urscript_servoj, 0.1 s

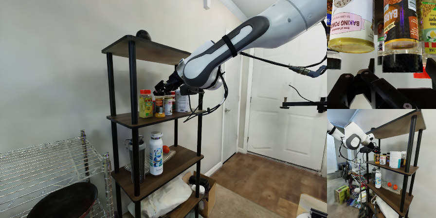R joints 3 -8 7 -130 12 183 -9, 679 105 476, 84 13 -53, -16 99 -1, 76. Camera 128 552 504, 75 -64 -16, -65 -76 0
servoj([0.0547, -0.1433, 0.1234, -2.2769, 0.2013, 3.1960, -0.1656])
rq_move(34)

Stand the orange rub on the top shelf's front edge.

servoj([0.0571, -0.1496, 0.1207, -2.2823, 0.2025, 3.1920, -0.1625])
